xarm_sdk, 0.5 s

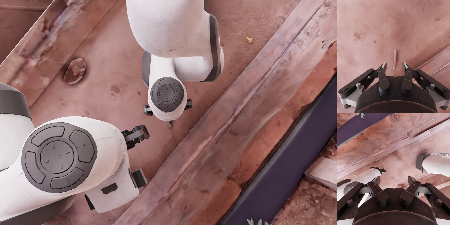R 160 -86 313, -1 1 -100, -49 -87 0, 85. L 182 60 -23, 0 0 -100, 72 69 0, 50. Camera 244 -14 961, -6 7 -100, 81 58 -1
right.set_servo_cartesian([160.5, -86.4, 312.8, -179.8, 0.7, -29.6])
right.set_gripper_position(849)
left.set_servo_cartesian([182.2, 59.9, -23.3, -179.9, 0.0, 133.9])
left.set_gripper_position(497)

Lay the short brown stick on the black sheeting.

left.set_servo_cartesian([183.2, 59.2, -35.8, -180.0, 0.0, 132.1])
